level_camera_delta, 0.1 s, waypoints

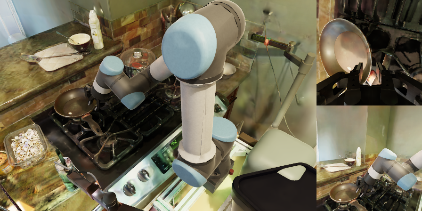R -281 710 745, -43 87 23, 76 49 -42, 27. Camera 1052, 0 69 72, 100 0 0

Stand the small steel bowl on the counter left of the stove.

R499496501500500501501
